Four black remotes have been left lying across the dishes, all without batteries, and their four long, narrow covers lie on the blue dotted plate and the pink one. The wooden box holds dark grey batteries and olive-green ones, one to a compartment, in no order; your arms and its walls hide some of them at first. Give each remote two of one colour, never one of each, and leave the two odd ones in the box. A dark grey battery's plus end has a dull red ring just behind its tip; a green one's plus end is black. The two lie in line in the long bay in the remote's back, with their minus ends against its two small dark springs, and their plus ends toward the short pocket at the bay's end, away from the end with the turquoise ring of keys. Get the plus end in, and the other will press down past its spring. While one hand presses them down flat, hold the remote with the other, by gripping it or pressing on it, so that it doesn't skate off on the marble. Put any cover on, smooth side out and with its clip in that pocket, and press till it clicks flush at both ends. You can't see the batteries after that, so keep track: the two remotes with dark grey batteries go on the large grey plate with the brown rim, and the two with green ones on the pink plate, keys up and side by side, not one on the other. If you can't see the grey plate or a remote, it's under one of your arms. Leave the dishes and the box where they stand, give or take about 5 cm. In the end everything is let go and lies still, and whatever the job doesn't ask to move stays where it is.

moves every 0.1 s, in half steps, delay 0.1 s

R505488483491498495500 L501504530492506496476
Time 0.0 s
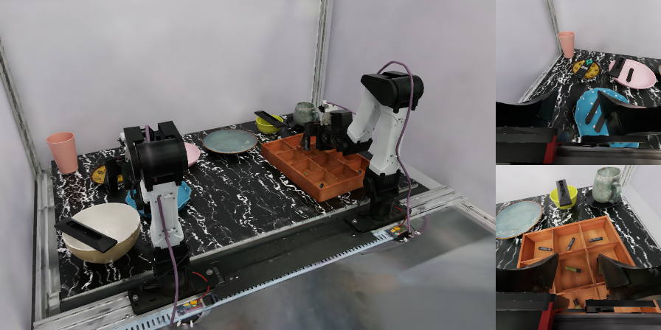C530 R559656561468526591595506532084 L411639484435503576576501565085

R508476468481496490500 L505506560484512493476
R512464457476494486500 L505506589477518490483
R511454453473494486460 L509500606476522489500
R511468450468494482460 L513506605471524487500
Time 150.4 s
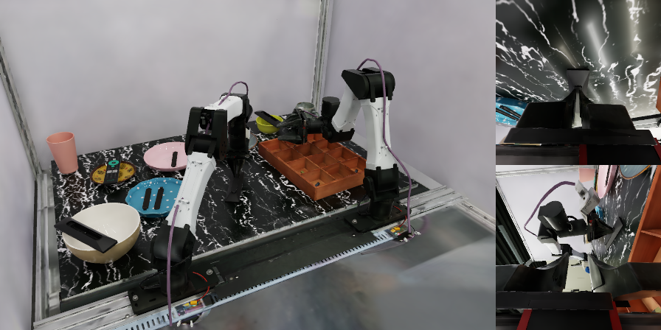C530 R525635539400501493501600499040 L491669525499599514600502491004

L496516485494498502500
L496518485494498502500
L496518485494498502500
L496518485494500502500
L496518485494500502500
L496518485494500502500
L496518485494498502500
L496518485494498502500
L496518485494498502500
L496518485494500502500
L496518485494500502500
L496518485494500502500
L496518485494498502500
L496518485494498502500
L499510493496500501500
L500502500500500500500
L500472500
L500444500
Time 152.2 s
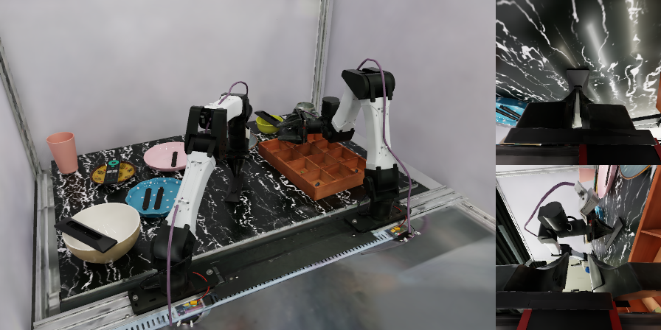C530 R525635539400501493501600499040 L491667525499599515600502492004

L500448497
L497464487
L491496441490500503500
L489508414490500503500
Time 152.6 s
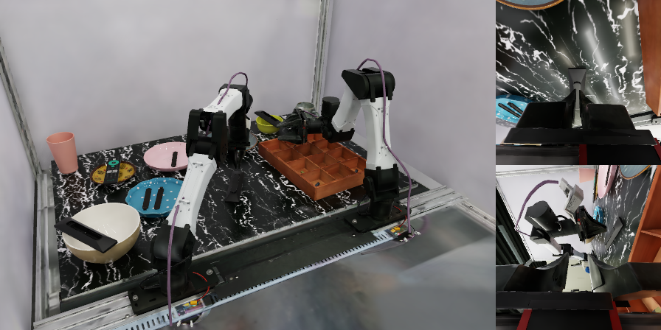C530 R525635539400501493501600499040 L491665523498599512600503491004

L491500407
L506460444519500495500
L509464467523500494500
L511478473519498495500
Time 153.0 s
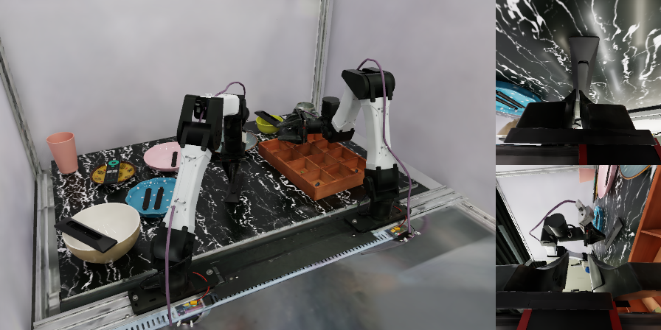C530 R525635539400501493501600499040 L487666509498600509600503491004

L515482477516498497500
L516480479516498497500
L515476480513498497500
L513472481513498497500
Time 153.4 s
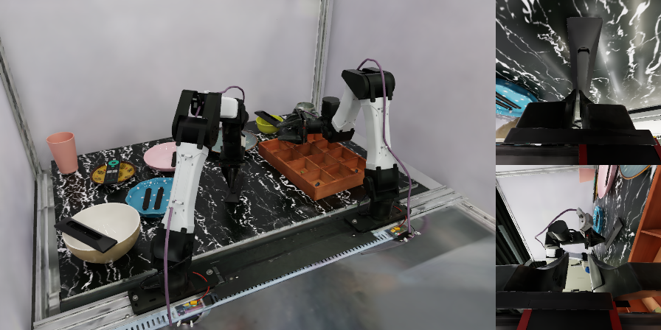C530 R525635539400501493501600499040 L487667506498599510600503491004

L511470488513498497500
L511478491512498498500
L512486493509498498500
L512490496509498498500
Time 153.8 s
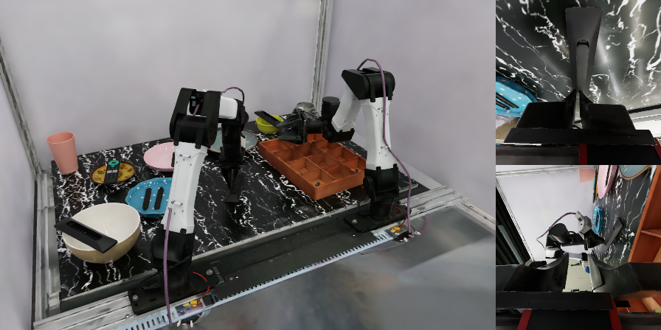C530 R525635539400501493501600499040 L488667505499599512600502492004

L511488494509498498500
L511486494507498499500
L511484494507498499500
L511484494507498499500
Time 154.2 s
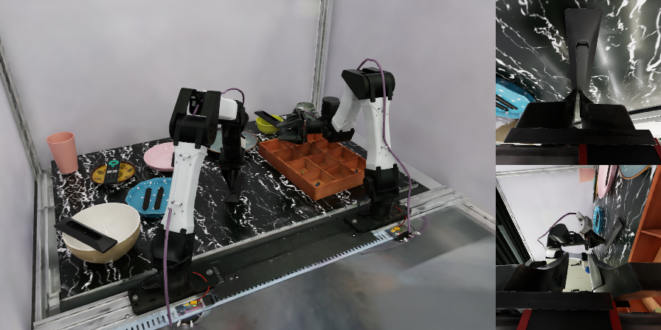C530 R525635539400501493501600499040 L488667505499599513600502492004

L511484494507498499500
L511484494507498499500
L509486495
L505488496
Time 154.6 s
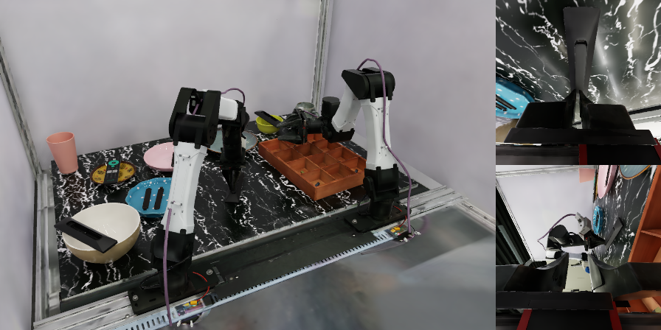C530 R525635539400501493501600499040 L489667504500599515600501492004

L498490501
L494492502
L494496502
L496500501
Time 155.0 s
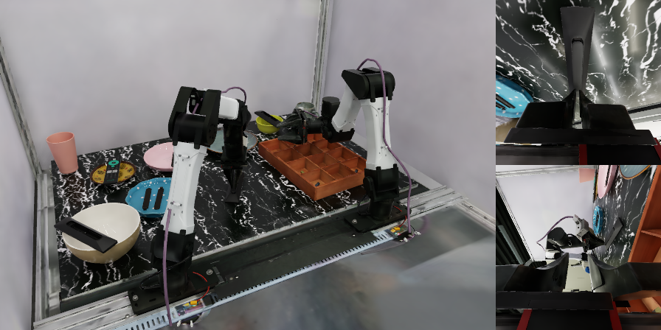C530 R525635539400501493501600499040 L489665504500599517600502493004

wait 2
L497504500
L496508498497500500500
L497512497496500501500
L497514497
L499520496494502502500
L498524494491502502500
L496542485485502504500
L493560475481502505500
L488586463471502508500
L484610449465502511500
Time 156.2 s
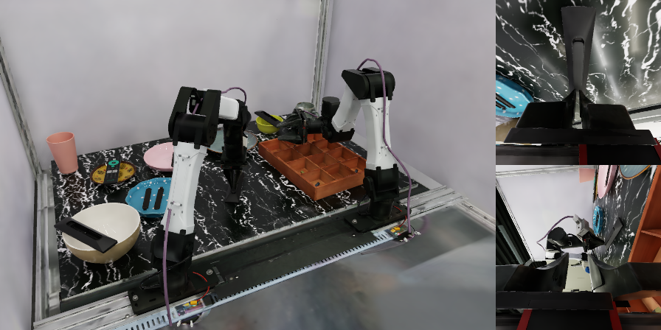C530 R525635539400501493501600499040 L489667503499599515600502493004

L486598454468502511500
L485594453469502510500
L483604447465502511500
L481604448465502511500
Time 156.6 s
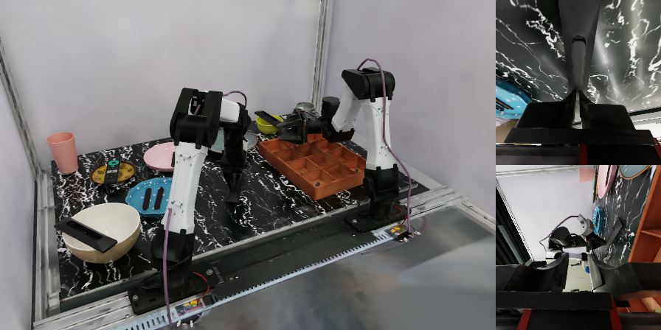C530 R525635539400501493501600499040 L489669503498599513600503492004

L483604447465502511500
L488572463475502507500
L492542478485502504500
L496528485490502503500
L498514494496502501500
L499514493494502502500
L499516493494502502500
L499516493494502502500
L497516493494502502500
L495516494494500502500
L497516493494500502500
L497516493494502502500
L498516494494502502500
L498514494494502502500
L498514494
L498514494
L498514494
L498514494
L498514494
L498514494
L498514494
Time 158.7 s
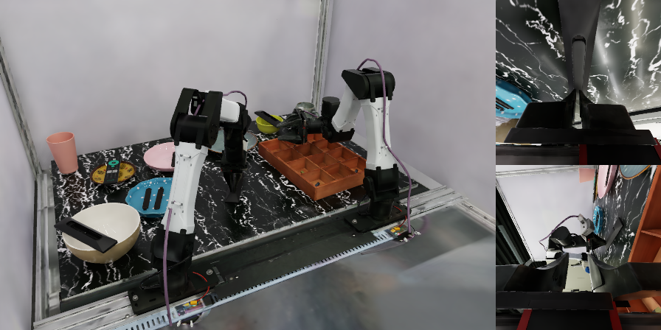C530 R525635539400501493501600499040 L489669503498599513600503492004

L498514494
L497508497498500501500
L500502500
L501488502
L501474504
L499458506
L501444507
L506436526509500498540
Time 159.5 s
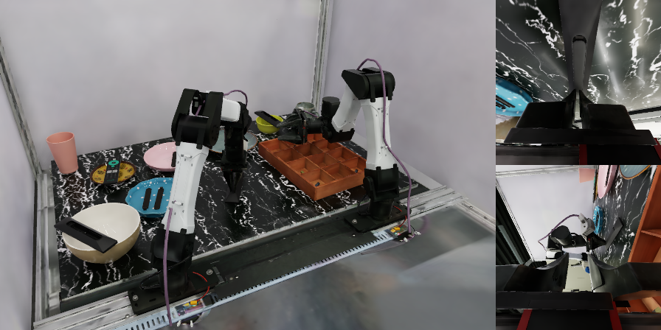C530 R525635539400501493501600499040 L489666503497599510600504492009

L508440542512500496540
L508452545512500496540
L508468542510502497520
L503478536510502497515
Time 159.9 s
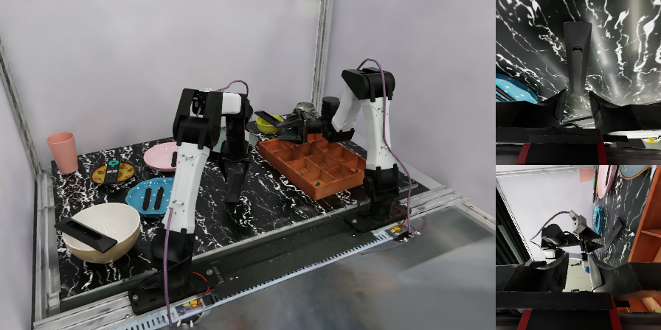C530 R525635539400501493501600499040 L490662509498599514600503493056

L502480534510502497506
L501476533512502496500
L502474537513500497500
L501472536515500496500
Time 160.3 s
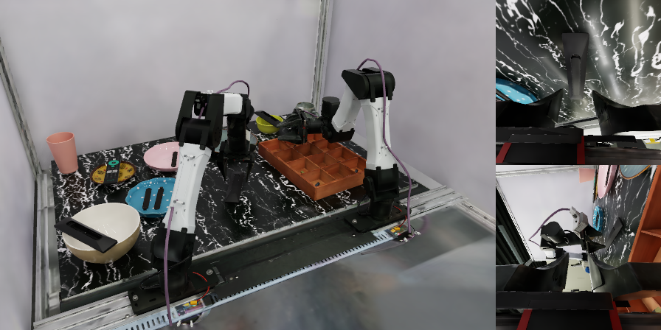C530 R525635539400501493501600499040 L491663511498599515600503492062

L502474537515500496500
L501474536515500496500
L501474536515500496500
L501474533513500494500
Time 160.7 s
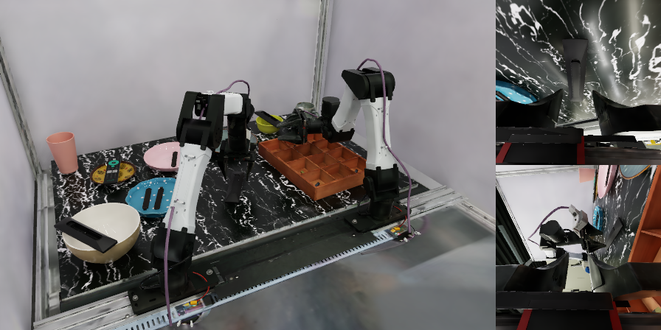C530 R525635539400501493501600499040 L491664513498599516600503492062

L500472528512500496500
L500472528512500496500
L500470526512500496500
L499472521512500496500
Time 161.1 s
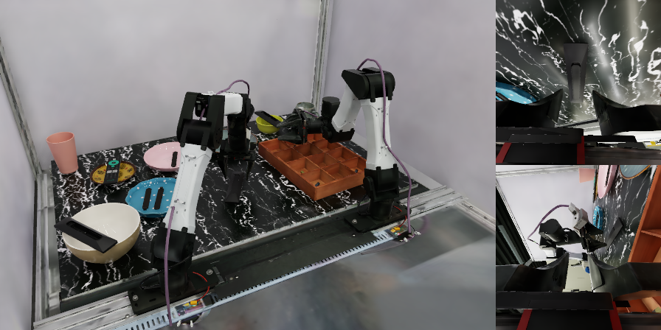C530 R525635539400501493501600499040 L491664514498599517600503492062

L500474518510500497500
L501478514509500495500
L504478512509500495500
L506480511507500497500
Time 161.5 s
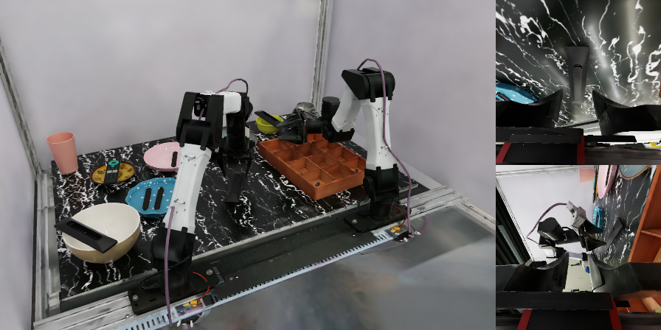C530 R525635539400501493501600499040 L491663516499598518600503492062

L505482506506500498500
L505482503
L504484502
L504486502
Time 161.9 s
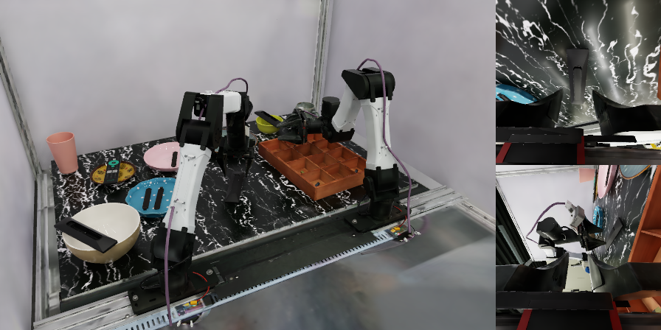C530 R525635539400501493501600499040 L491662517499598520600503492062

L503490500
L502496499
hold
L502502499
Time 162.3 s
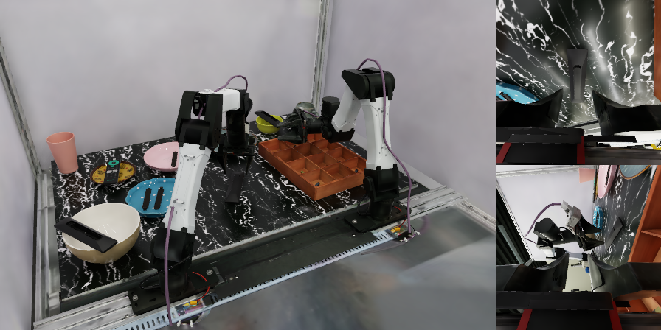C530 R525635539400501493501600499040 L491660517500598522600502492062

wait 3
L502504499
L500504497
L500504497
L500504497
L497526497
L495542497
L495548497499502498500
L494554492
L495548497
L497540500
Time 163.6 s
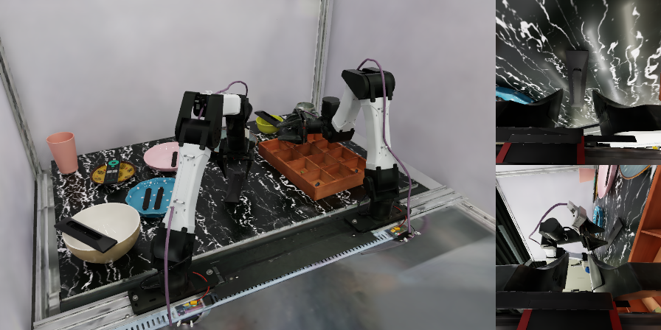C530 R525635539400501493501600499040 L491666517500598522600502492062

L496536498
L496536498
L493538495
L494540492
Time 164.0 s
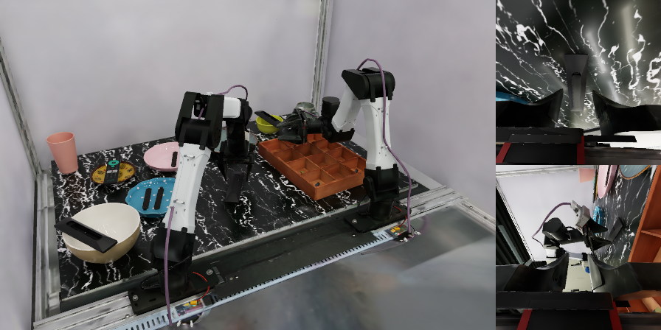C530 R525635539400501493501600499040 L491668518500597523600502492062

L492542491
L493542488494502502500
L491542486493502503500
L491538486493502503500
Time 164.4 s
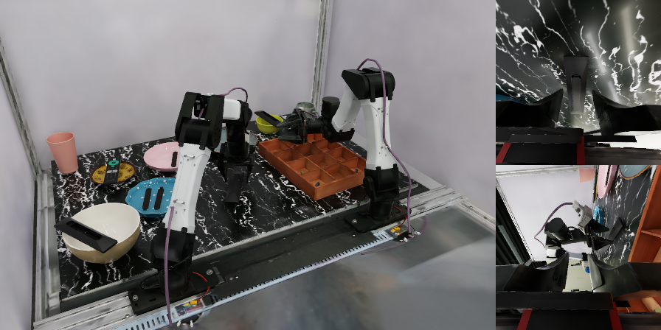C530 R525635539400501493501600499040 L491669518501597524600501492062

L491536486493502503500
L493536485491502502500
L492536484491502502500
L492536484491502502500
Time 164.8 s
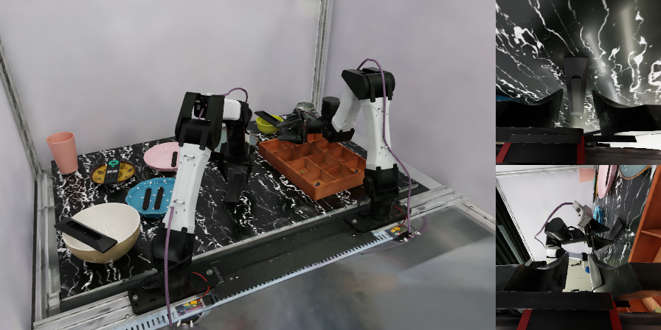C530 R525635539400501493501600499040 L491670518501597524600502492062

L491532486491500502500
L494524492494500502500
L496518498
L496514498
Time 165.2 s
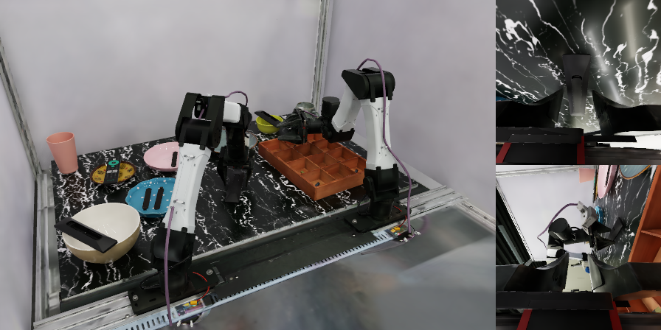C530 R525635539400501493501600499040 L491672516500598522600502491062

L496510498
L499506498
L499506498
L499506498
L499506498
L497506497
L497506497
L497506497
L499506498
L499506498
L499506498
L499504498
L500502500
L500502500498500501466
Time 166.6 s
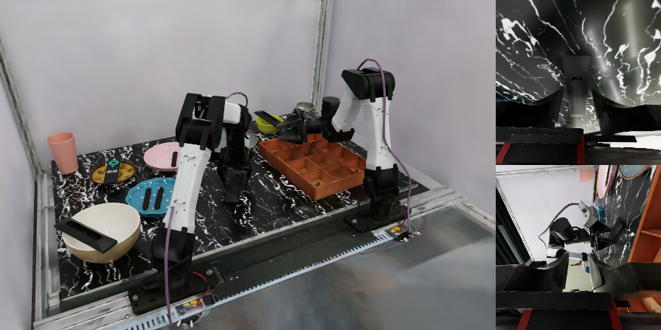C530 R525635539400501493501600499040 L491673516500598522600502491062

L500502500498500501466
L500502500498500501476
L499502498498500501485
L499502498498500501485
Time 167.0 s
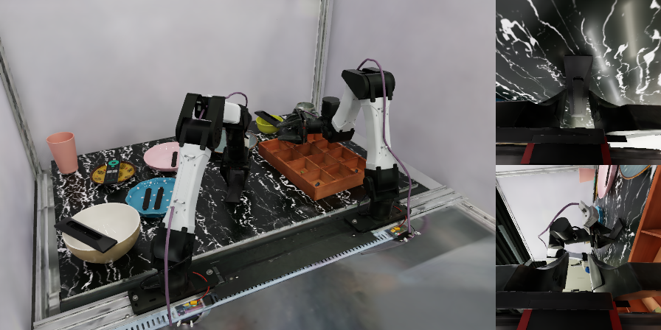C530 R525635539400501493501600499040 L491673516500598522600502491044

L499502498498500501485
L500488500
L500474503
L501446504
L502418506
L501396504
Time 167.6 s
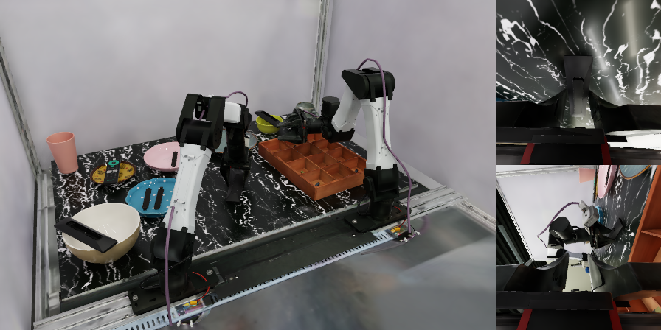C530 R525635539400501493501600499040 L491671517500598520600502491044

L502384499
L497394493502496490490
L491404489502494477490
L491416492507490464490
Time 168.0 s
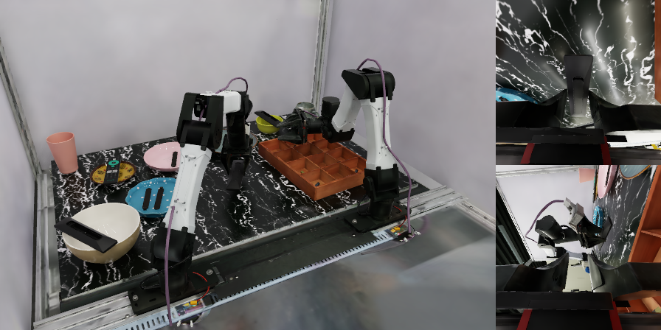C530 R525635539400501493501600499040 L490662518503598519600498493044

L496410498513488453490
L504406502518486446490
L519402513525486441490
L525404521529486438490
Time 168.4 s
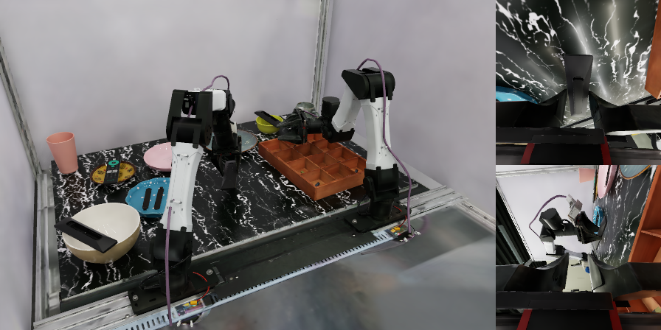C530 R525635539400501493501600499040 L486659516521596520598478501044

L528408521528486436490
L526408523528486436490
L527402527530486435490
L527400530532486435490
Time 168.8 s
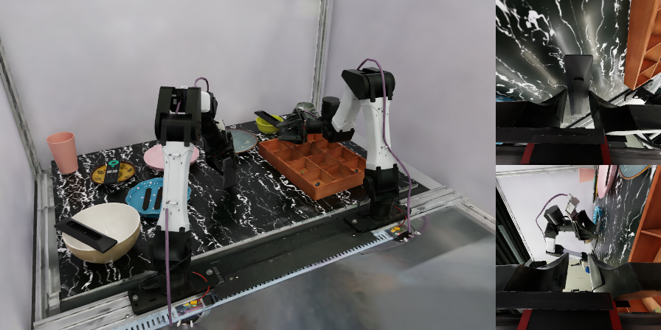C530 R525635539400501493501600499040 L485658517542587526589454509044

L527396527532486435490
L526392528532488435490
L524388530532488435490
R475498485501510502527 L524388530534490437490
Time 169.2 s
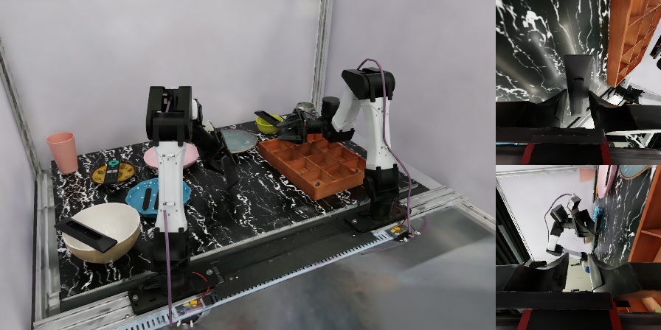C530 R525635539400501493501600499040 L485656518557575535575436515044

R449498469501518502527 L524388527533490439490
R443496464501524502520 L525390524531494449490
R429488457504528502500 L522388524532496451490
R428482468505534503500 L517384525532496451490
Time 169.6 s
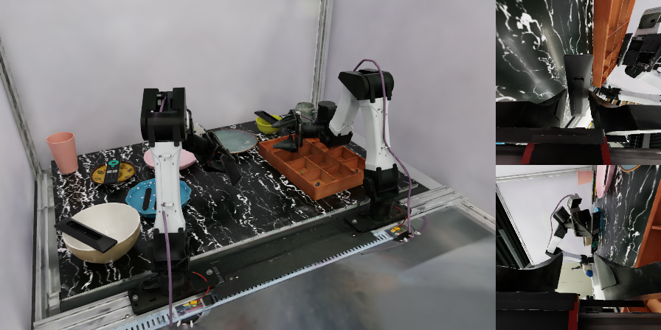C530 R518636533400502499502600497066 L485654520568559543558421517044

R437484476505536503500 L514390517530496455490
R434484476505538503500 L511390517530496455490
R435486480504540505500 L511386517532496454490
R439484482505538506500 L513386516533496458490
